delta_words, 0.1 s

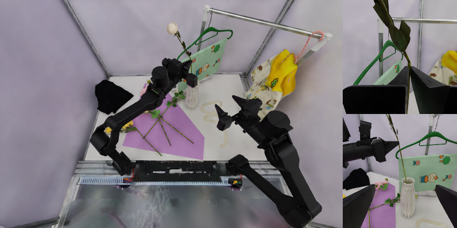R 206 464 313, -48 11 87, 87 1 49, 86. L 69 431 513, 66 -14 73, 74 0 -67, 2. Camera 855, -3 87 49, 100 3 0

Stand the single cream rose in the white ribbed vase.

R left 1 down 1 away 2 tipnear 1 L right 3 down 16 away 3 tipaway 0 close 2
